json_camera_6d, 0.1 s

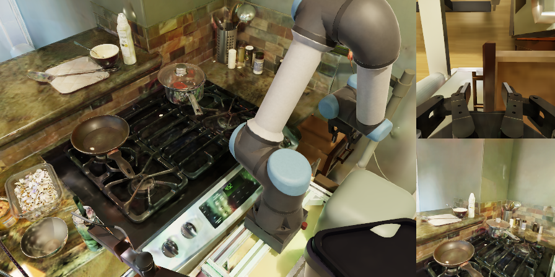R 538 14 1248, 8 71 69, -73 -43 53, 45. Camera 1052, 0 -72 -69
{"arm": {"position": [0.538, 0.014, 1.248], "rotation": [-0.683, 0.548, -0.483, -0.726, -0.435, 0.533], "gripper": 0.045}}

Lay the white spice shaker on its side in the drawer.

{"arm": {"position": [0.537, 0.011, 1.249], "rotation": [-0.680, 0.553, -0.482, -0.729, -0.433, 0.531], "gripper": 0.045}}
